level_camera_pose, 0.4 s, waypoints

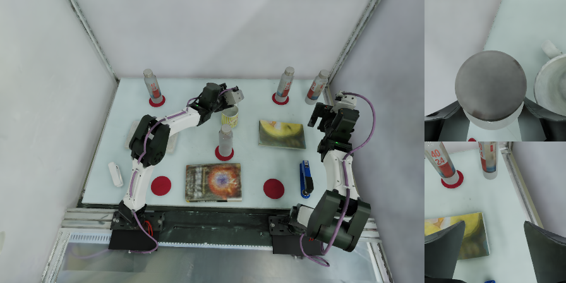R 419 743 529, 27 34 90, 96 0 -29, 87. L 7 825 725, 43 42 80, 37 72 -58, 57. Camera 950, -3 86 50, 100 3 0
R605686382527534590596500471087 L502706431543542580537572442057

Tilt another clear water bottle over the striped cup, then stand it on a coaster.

L504698431545536582512588454030
